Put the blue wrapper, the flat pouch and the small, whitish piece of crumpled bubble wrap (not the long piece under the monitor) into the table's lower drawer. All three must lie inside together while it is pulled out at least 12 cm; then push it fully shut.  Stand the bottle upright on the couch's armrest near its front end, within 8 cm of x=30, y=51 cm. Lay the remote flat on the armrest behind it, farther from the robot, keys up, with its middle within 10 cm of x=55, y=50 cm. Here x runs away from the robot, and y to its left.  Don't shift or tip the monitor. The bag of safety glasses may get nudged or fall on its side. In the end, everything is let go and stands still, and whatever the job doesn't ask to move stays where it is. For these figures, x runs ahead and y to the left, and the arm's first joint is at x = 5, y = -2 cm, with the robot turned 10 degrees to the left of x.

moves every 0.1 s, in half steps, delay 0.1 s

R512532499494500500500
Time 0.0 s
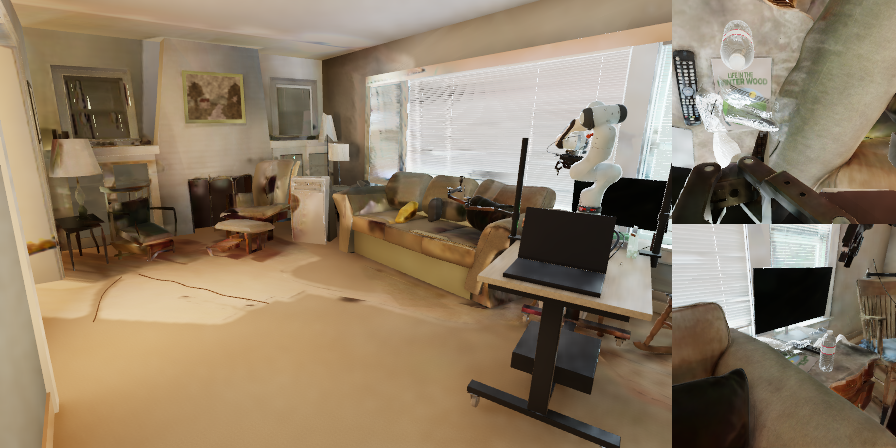C513 R896581926500596529418483555088e863481800

R524562498486502503500
R544610497476502504500
R564644500470502504500
R575666505464502506500
R577676511462502507500
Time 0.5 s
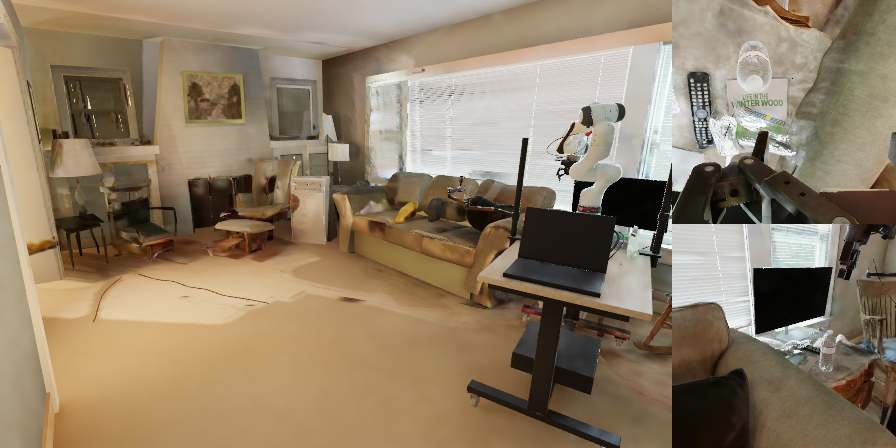C513 R901599922498599516420489558088e869480814

R575676519463502509500
R574674523465504508500
R564648526470504508500
R556624526476504506500
R540578525486504503500
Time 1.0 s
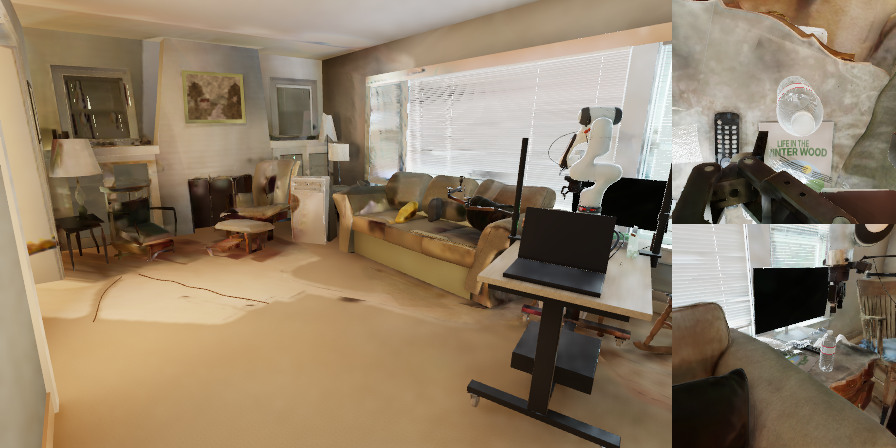C513 R913628921493600493420498560088e886482841

R526540524494504500500
R515510521
R513496515
R511492511
R511492507
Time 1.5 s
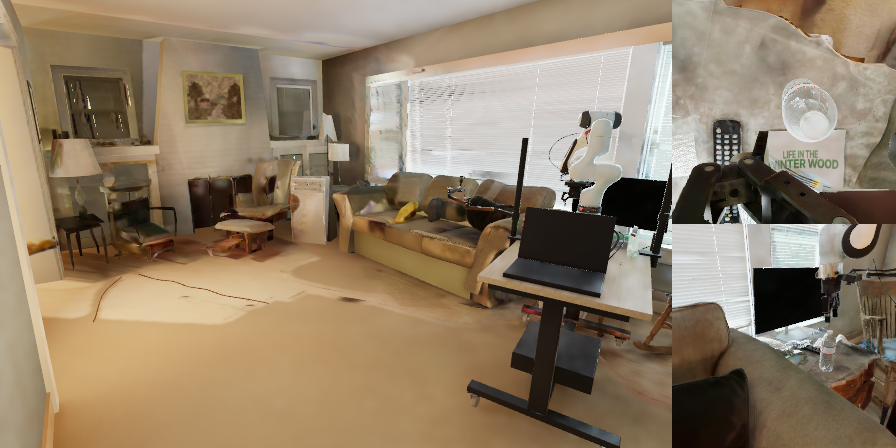C513 R915634923491599490421499561088e892486850

R508494503
R506496502
R504498498
hold
hold
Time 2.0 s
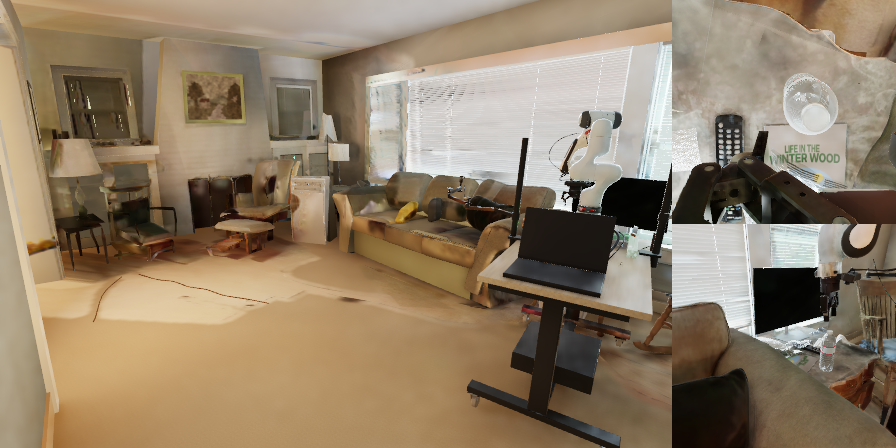C513 R916633924493599491421500562088e893486850

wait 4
R498518498498500500486
R498536498498500500486
R496554500500500500473
R496568502500500502484
R496572504502500502486
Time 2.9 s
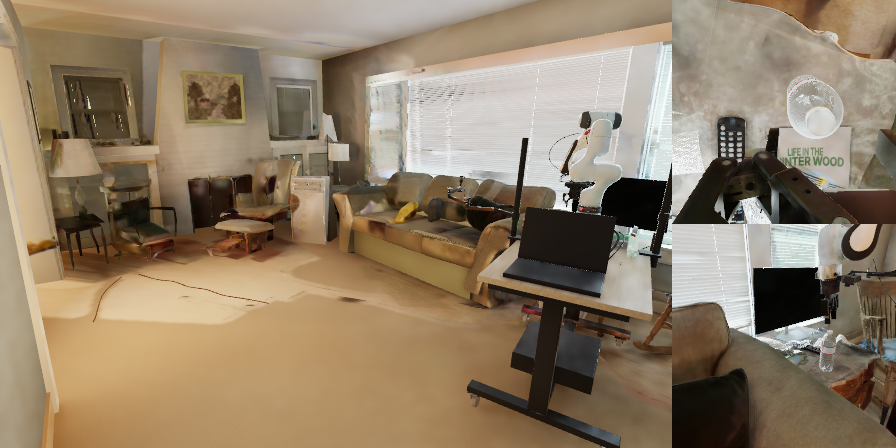C513 R916636923493599490421501561070e894487852

R496570506502500502494
R497564508
R497558510
R499542512
R499528514
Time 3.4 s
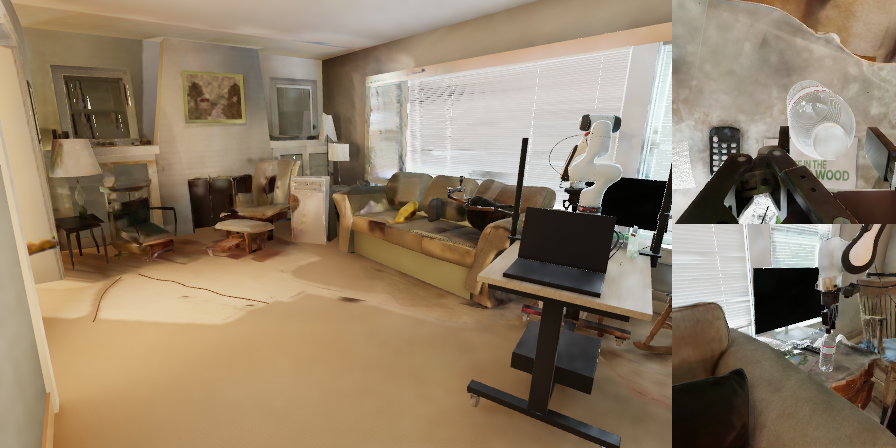C513 R916647922492599490421500561060e898491858

R499518514
R499512514
R497510512502500498460
R497510510500500498460
R496510506500500500460
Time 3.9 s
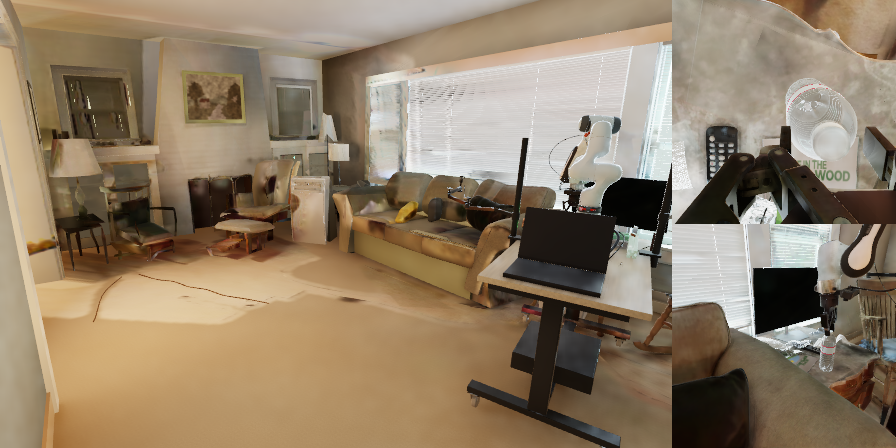C513 R916648923492599490421500561048e899492860

R498506504500500500460
R502504502500500500462
R502500500500500500472
R500502498500500500473
R498500498500500500473
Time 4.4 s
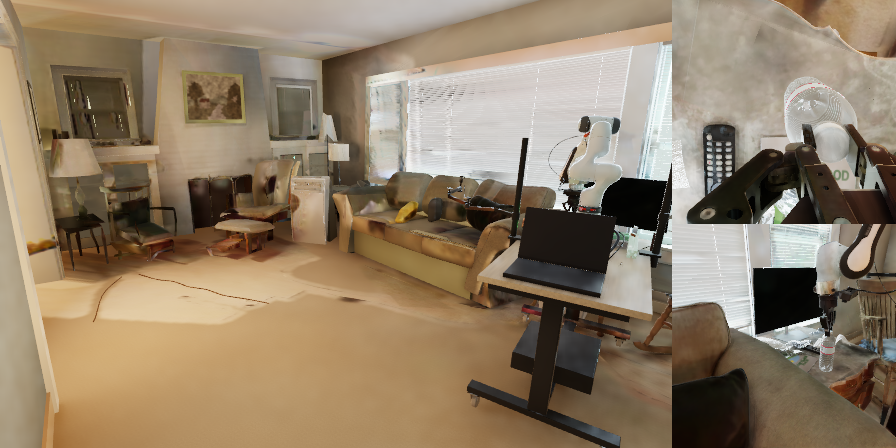C513 R916649924493599491421500561027e898492860

R498500498500500500473
R496474500
R494450502
R469410512500490500490
R441374520498482500490
R404352531498472502490
R378344537498468502490
R364348536498466502490
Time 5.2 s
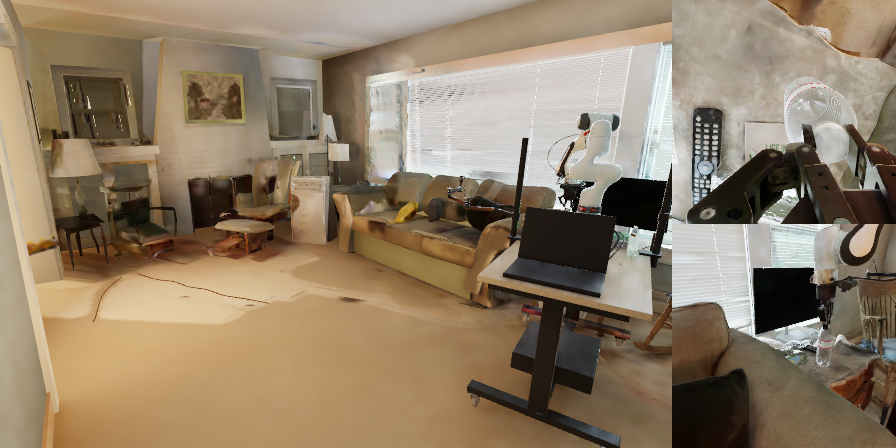C513 R906633932495599491415500553027e891488854

R362356534496464504490
R360366536496464504490
R360376538496464504490
R355396544496464504490
R347414549494464504490
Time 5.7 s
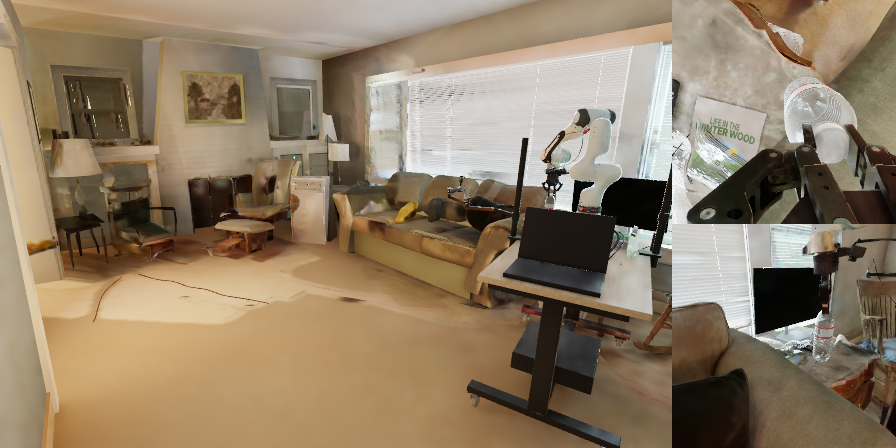C513 R882613941498600491406501535027e881483847

R341442553494464504490
R338464557494466504490
R346488561492468503490
R354502562492470503490
R397526549490478503490
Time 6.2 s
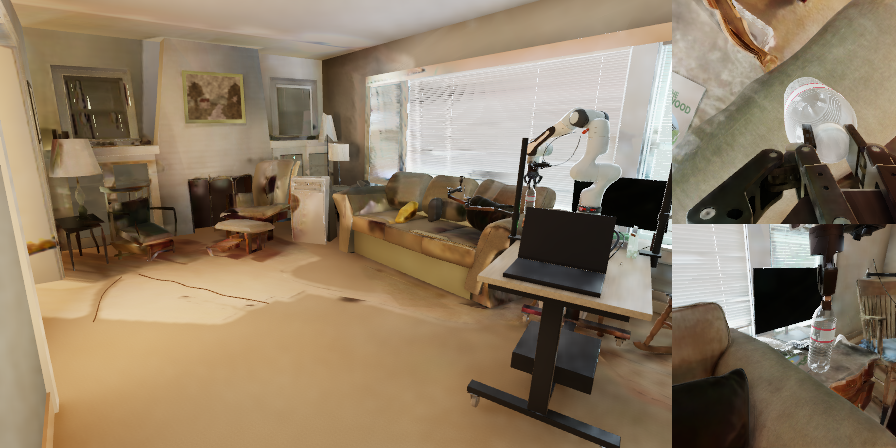C513 R851604952499600492401500513027e877485852

R436546535492486501490
R473548518492494501490
R493540509494498500490
R499526508
R500518506
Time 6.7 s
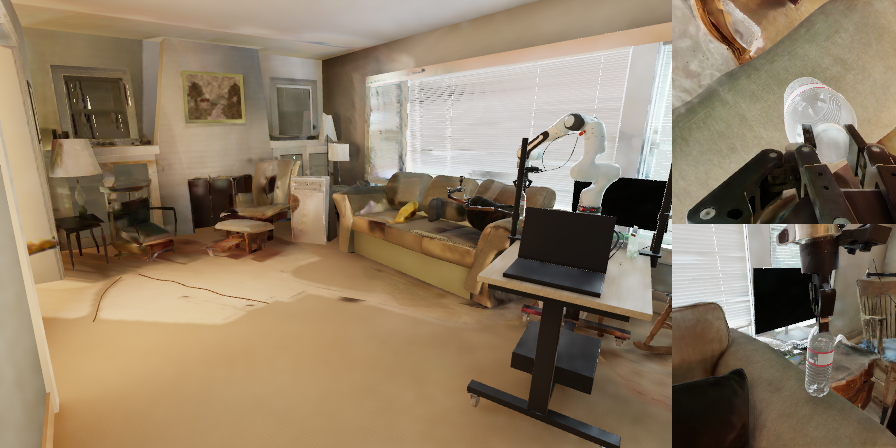C513 R840613957499599488400500505027e876491864

R500506506
R500498504
hold
hold
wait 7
R498498500500500500529
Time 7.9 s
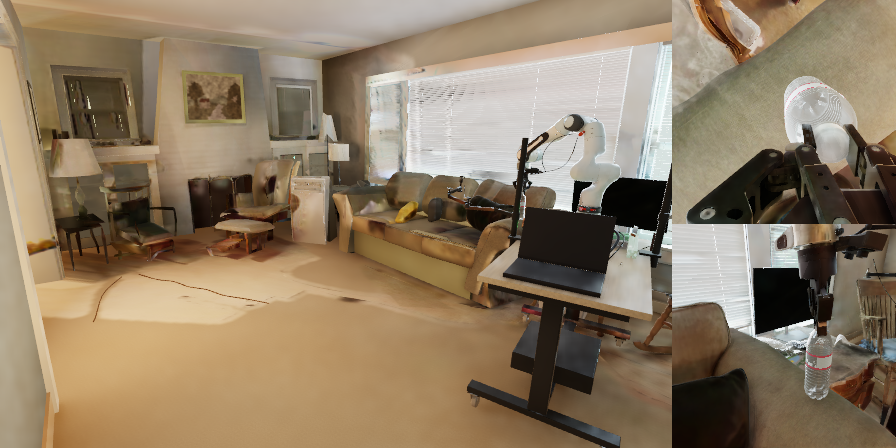C513 R840614958499599488400500505027e877492865

R498498500500500500529
R498496500500500500529
R498496500500500500521
R500470500500500500512
R500444498
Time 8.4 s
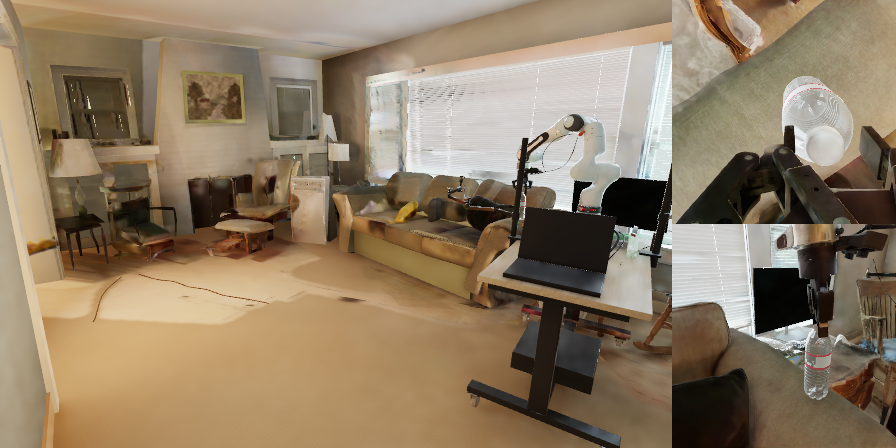C513 R840614958499599489400500505056e876492865

R516444473501496492494
R534452443505494482494
R557496404510492469495
R575538372513490461500
R582574358519488457500
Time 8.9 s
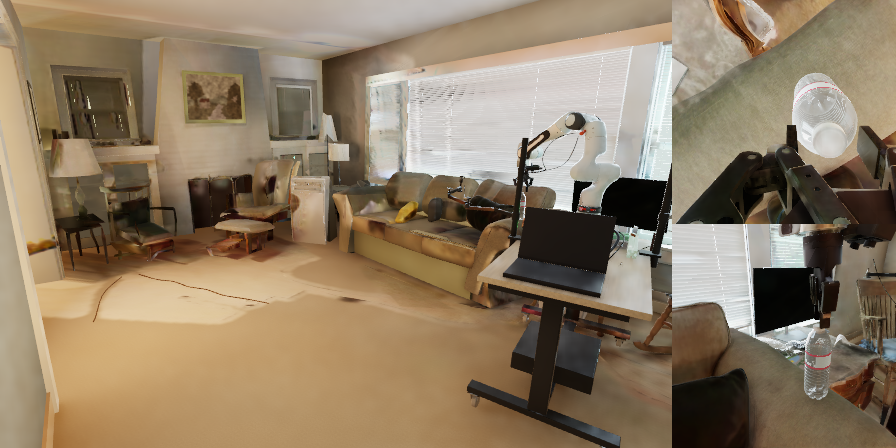C513 R844611953510599494401510502050e875489860

R584590352521486456500
R583590364521488458500
R578584378519488463500
R571584395514486471500
R568588407508482477500
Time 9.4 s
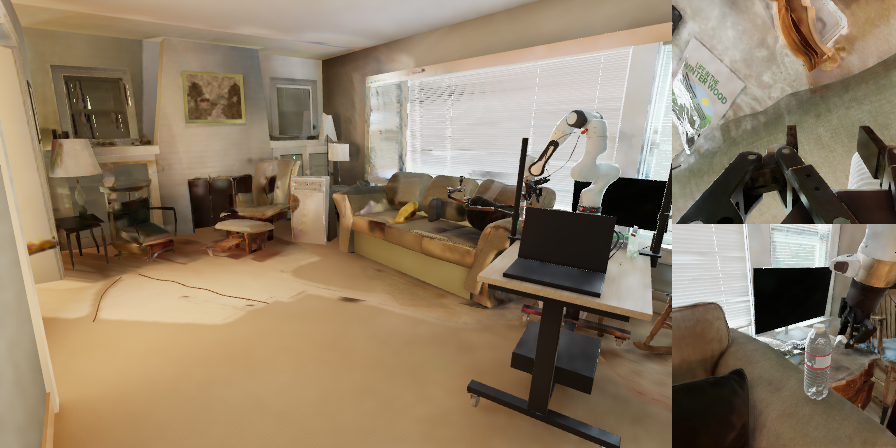C513 R857631932537593508407537495050e873486855

R564610415497472488500
R563634419486464497500
R559656428478458502500
R556668436472456504500
R550676444470456504500
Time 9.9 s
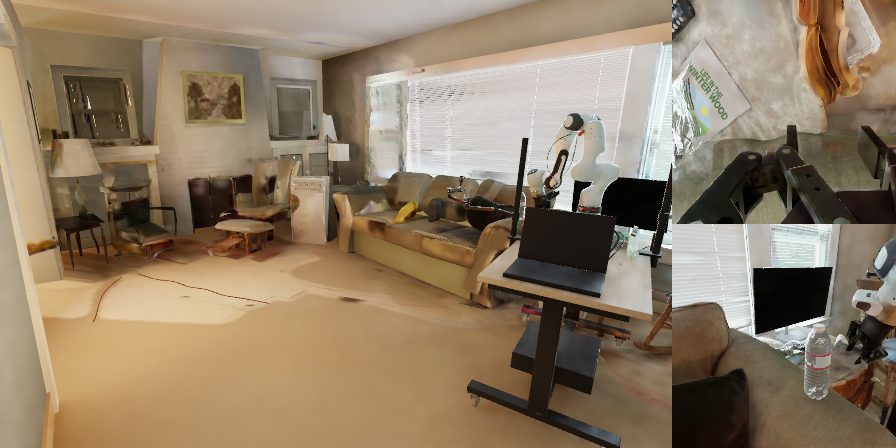C513 R869654918539591513414541471050e876494866

R547680453470456504500
R543680461472456504500
R542680463474458506500
R534656470478464506500
R528630476480470505500
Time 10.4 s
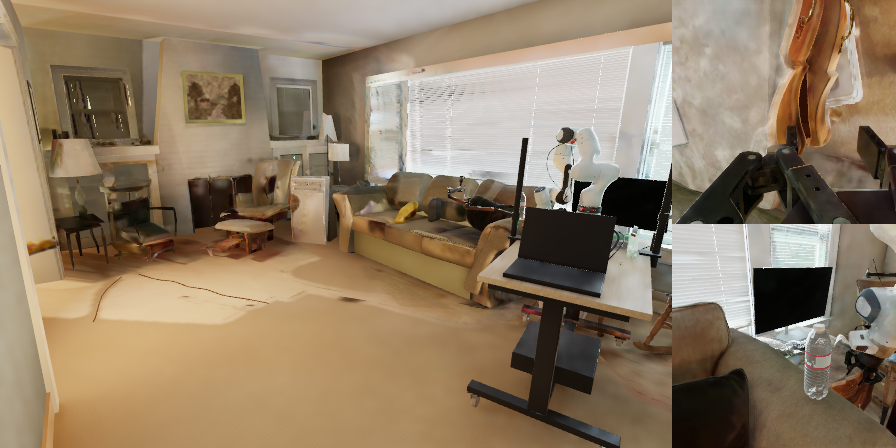C513 R877685909535593508426532441050e880513885

R517582489488482503500
R510542499494490502500
R506514506496494502500
R507498508
R508492503
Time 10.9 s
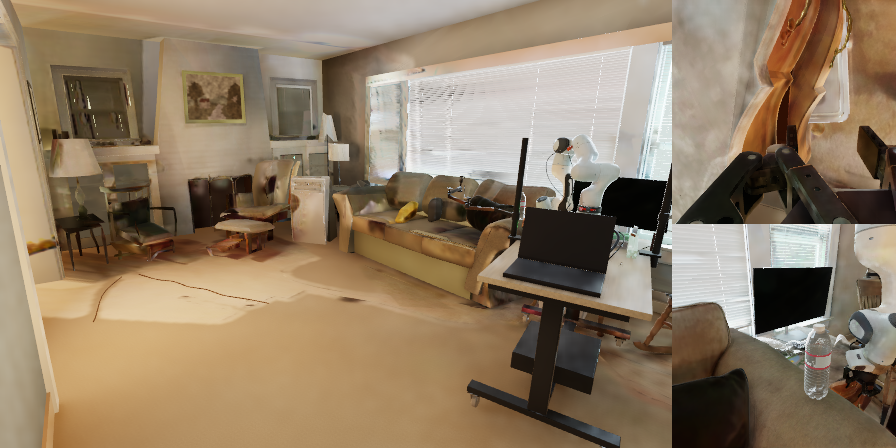C513 R878696907534594506430529435050e882525893

R508492499
R510492497
R508492499
R506492500
R502492502
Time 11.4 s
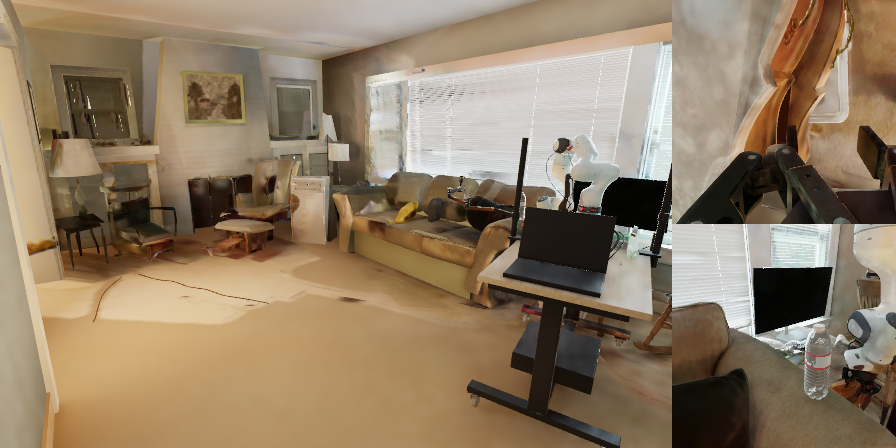C513 R879696907533594505431528433050e882525893

R500492500
R500494498
R500494496
R500496494
R500498494
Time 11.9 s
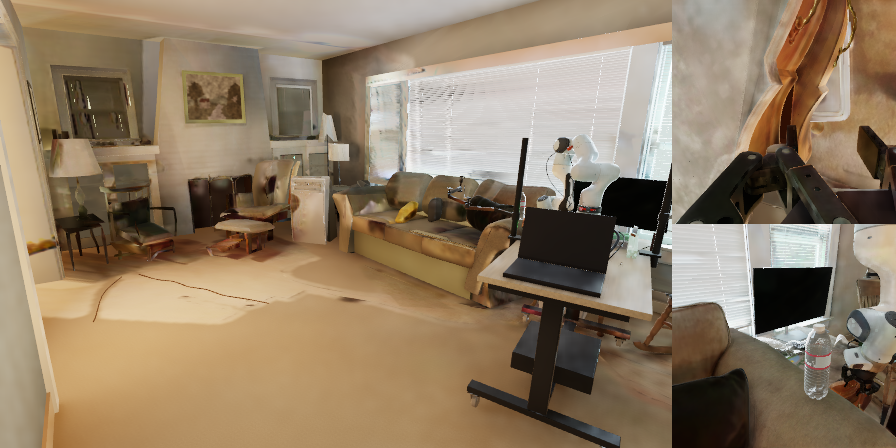C513 R880695908533594506431528433050e882525893

R500498496
hold
hold
hold
hold
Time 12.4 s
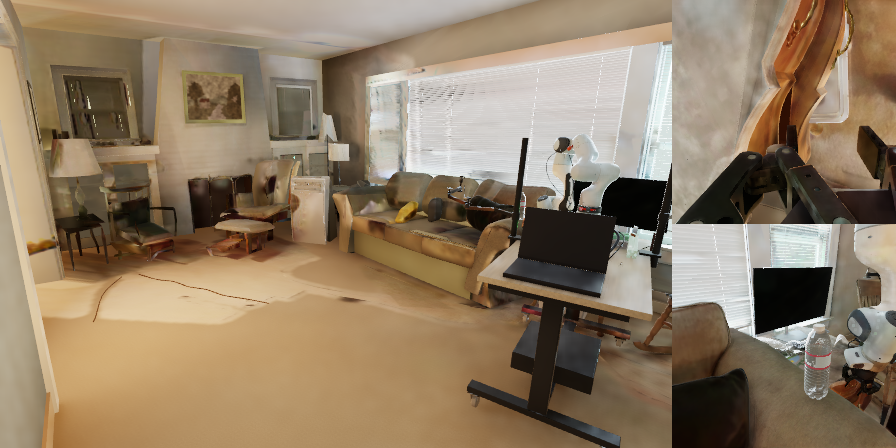C513 R880695907533594505431528434050e882525893

R496530496498500498500
R494558494494500496500
R489592491490498497500
R485620491488498495500
R488632499489500493500
R492634505491502493500
R499620516501506492500
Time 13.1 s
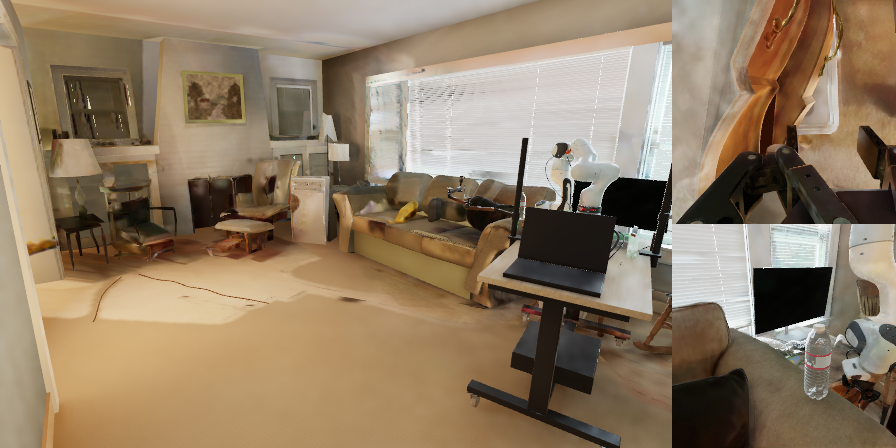C513 R879708905534594498430524433050e882536897

R508604524509512491500
R516590529515516491500
R520582533519518491500
R524578534519518491500
R526576534521518490500
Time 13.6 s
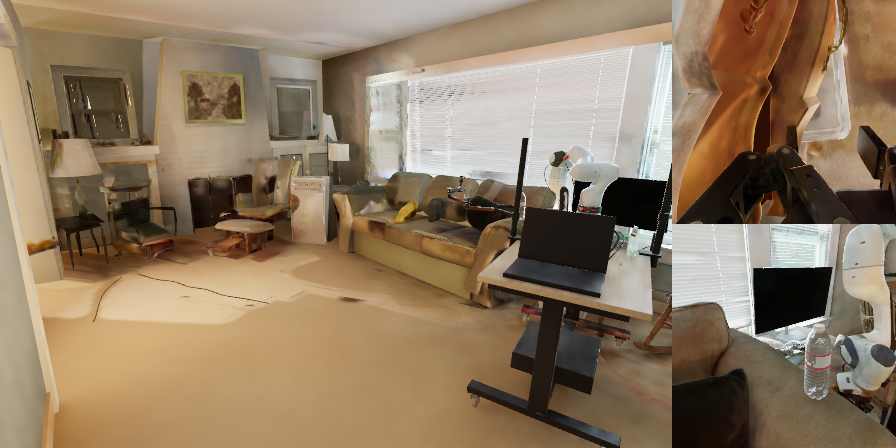C513 R881720909537593499425529441050e882549900

R528578532521518490500
R528578532521518490500
R524576526520514493500
R517574521516512493500
R511570513512506495500
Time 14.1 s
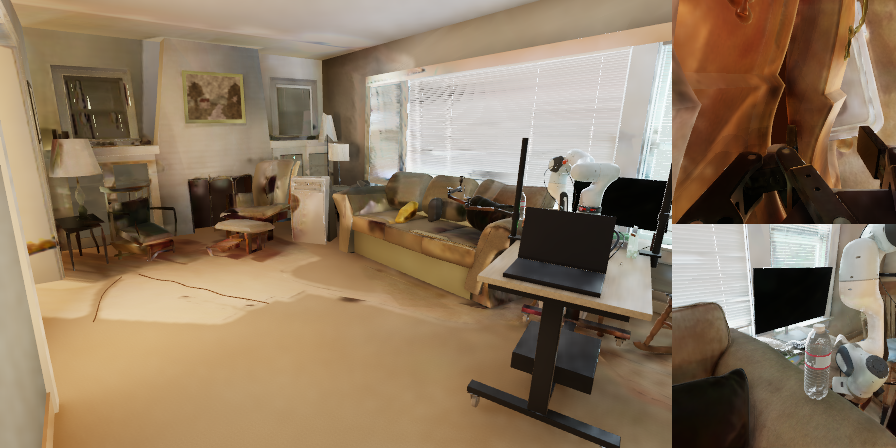C513 R885728914540591503421537451050e882557900

R507568510510504495500
R504560506508502497500
R500554504506500498500
R494544498504500500500
R490536495502500500500
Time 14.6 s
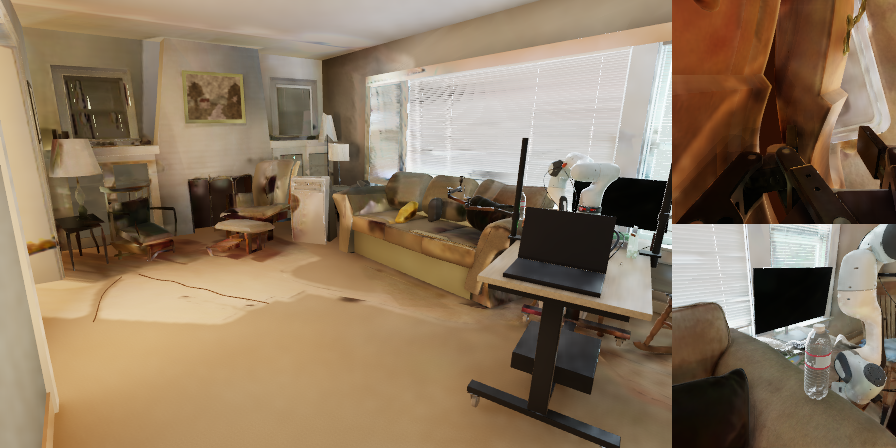C513 R885734914541591504420538454050e882564900

R479528485498502506507
R468524476493504511507
R455520463485506517506
R448516449479508521500
R440514438476508526508
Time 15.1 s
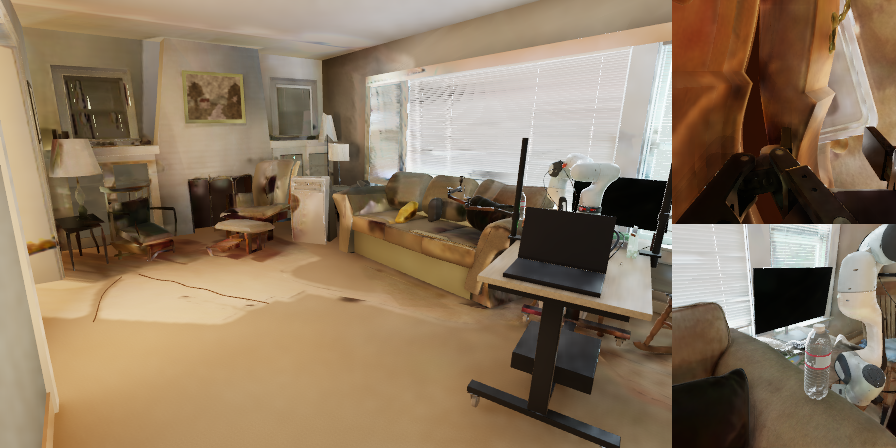C513 R882735913537593499417532454057e884564900

R429510429472508530508
R422508421470508534507
R422504421468506536500
R420502421469506540507
R420502421469506540507
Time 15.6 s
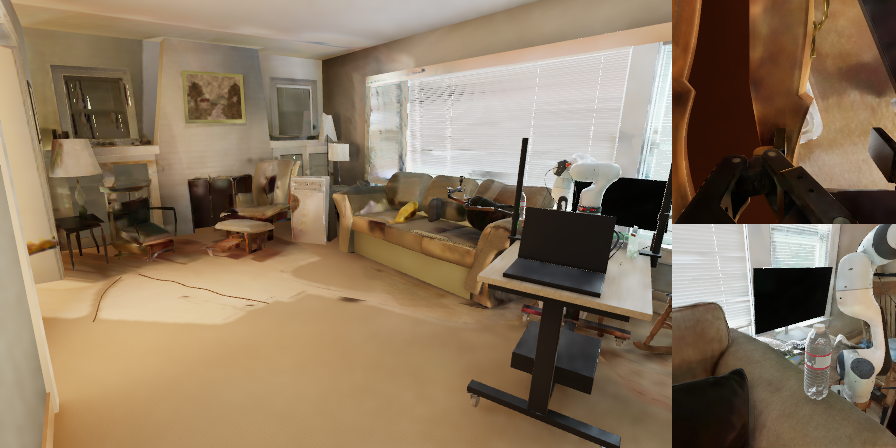C513 R873734906521596484413512453065e892564899

R420502421469506542507
R416504424467506542500
R414504424467508540508
R417506426467508538508
R425508431470508532507
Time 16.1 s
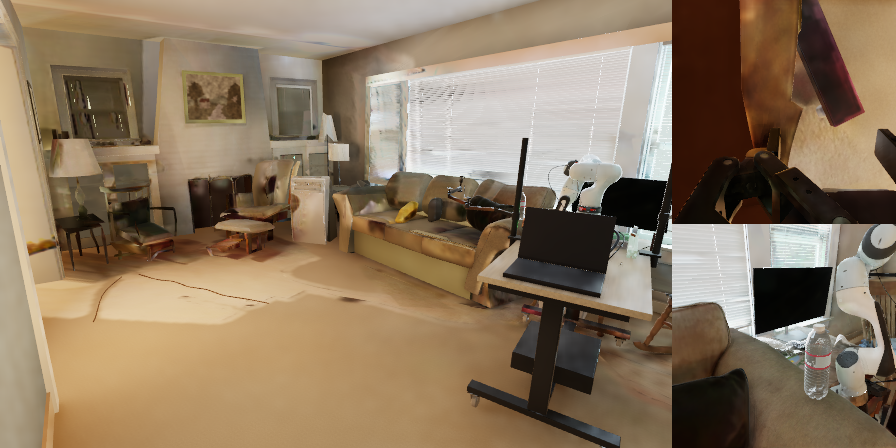C513 R861731897495594465412479457080e907567894

R434508440474506526500e536550475
R440510444475504522500e523548480
R442510446477504520500
R453512453481502513500
R463514460487502509500
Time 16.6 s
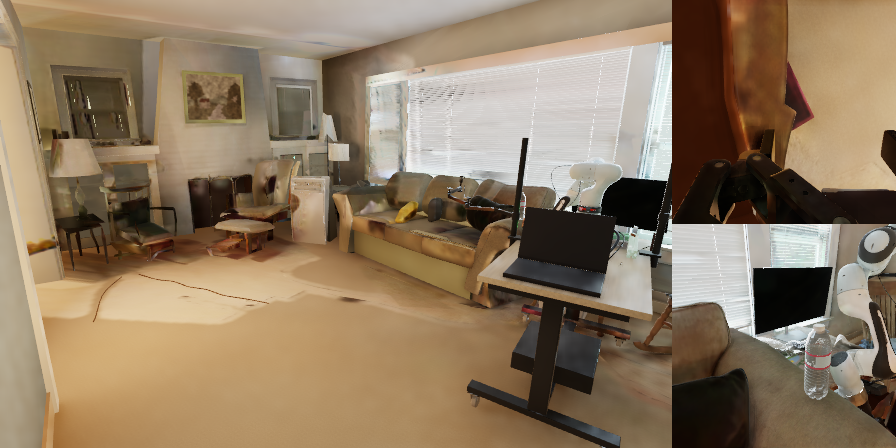C513 R854730892481588456415463462080e914571890

R472516468488502505500
R478516471490502503500
R478516471490500501500
R478518471490500501500
R480518473492500501500
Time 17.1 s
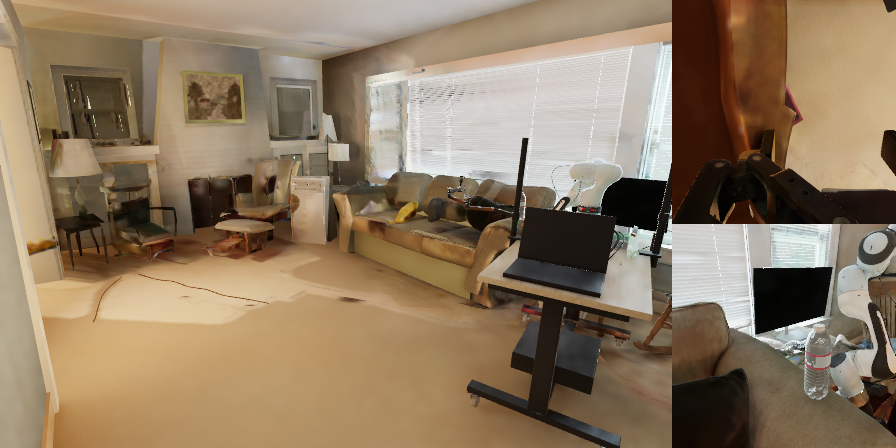C513 R853730891480587455416461463080e915572889

R487516481
R493512490
R500500500
hold
hold
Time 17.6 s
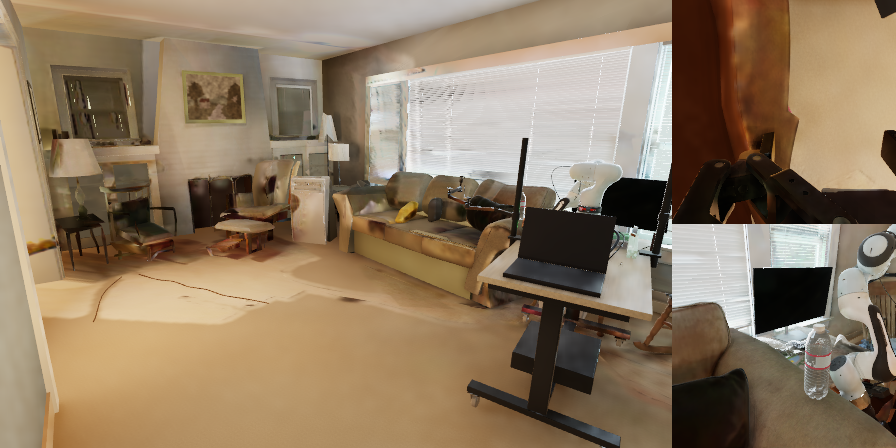C513 R851731889480586452416460464080e915574889

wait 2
R502478502
R504454504
R510432505502500500500
R517412507
R541380507508504497500e528368494
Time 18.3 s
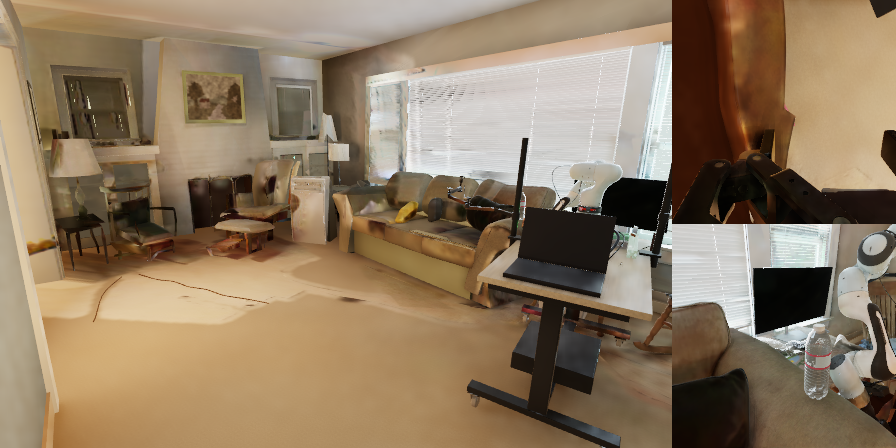C513 R851727890477585452416458465080e918570888

R567358509514508493500e533334484
R587334512519520485500
R593318512522530476500
R591310506524538470500
R588308500526540466500
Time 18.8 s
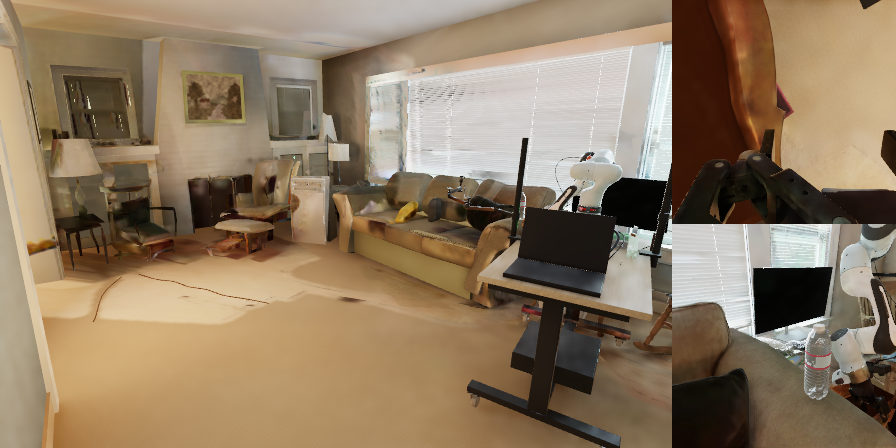C513 R858707893475588460412462472080e923550884

R602316495528538466508
R616326490528538466508
R647354484526526470507e453304399
R671382480522516476500e472340388
R685408477521510483500
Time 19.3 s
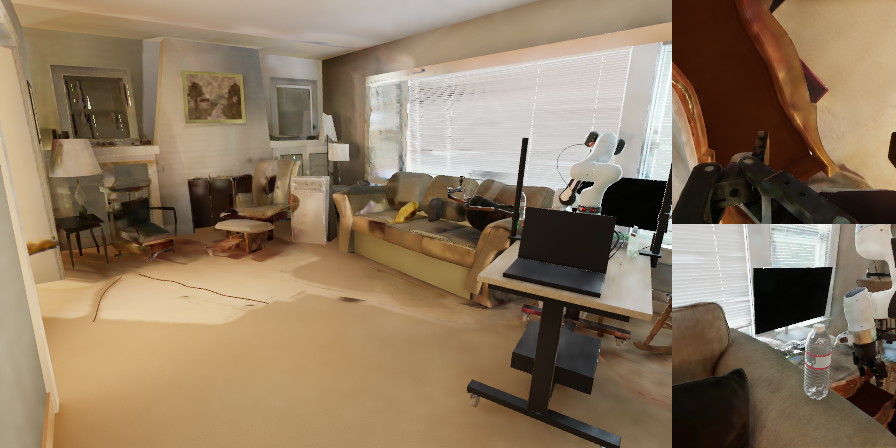C513 R876681893483595475403480489088e921518873

R689428477521504486500
R687440477521502490500
R683448481519500491500
R679450483519500491500
R680450487519500489500
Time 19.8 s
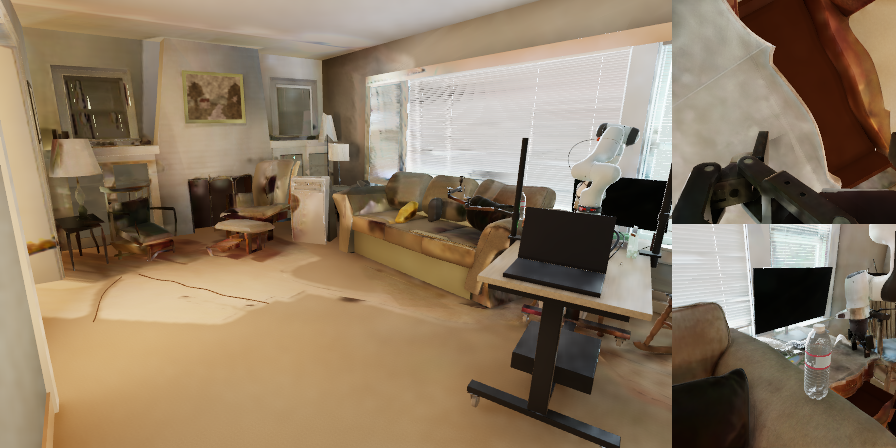C513 R911672887489598483401487491088e926505854

R684450491519498489500
R686452493519498487500
R688460495519498487500
R686468495517498487500
R684488497517498487500
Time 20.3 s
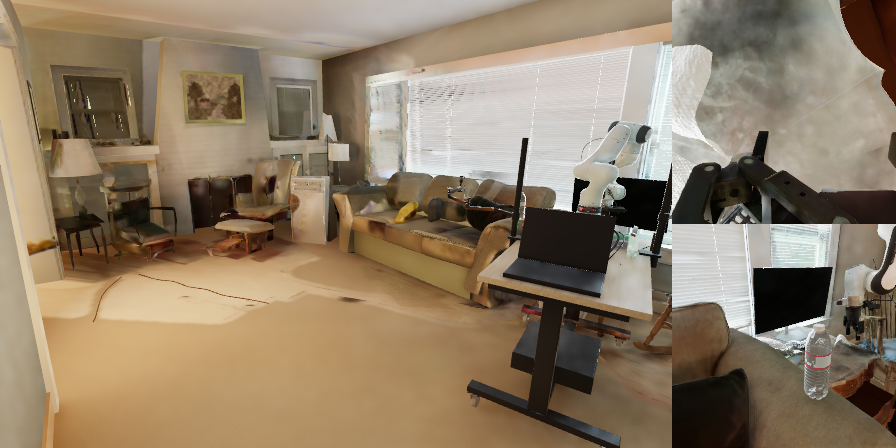C513 R948667881494600492401493491088e933503838

R680506497515498489500
R650522502513498491500e549548479
R627532505512498493500e547552489
R581526512508498495500
R551514518508498495500
